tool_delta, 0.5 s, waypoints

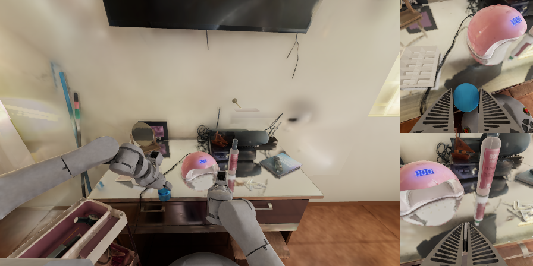R 101 607 591, 13 61 78, 99 0 -16, 6. L -169 566 563, 14 85 51, 97 0 -26, 57. Base. Camera 626, 0 45 89, 100 0 0

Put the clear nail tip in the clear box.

R513501489499502500496 L500500500500500501495 B500500500
